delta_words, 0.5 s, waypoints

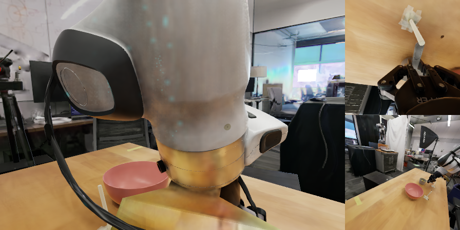R 56 230 274, 15 91 38, -93 0 37, 20. Camera 285, 0 14 99, 100 2 0

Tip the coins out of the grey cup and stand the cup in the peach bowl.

R left 24 up 73 away 27 tipnear 8 cw 13 tipleft 5 close 20
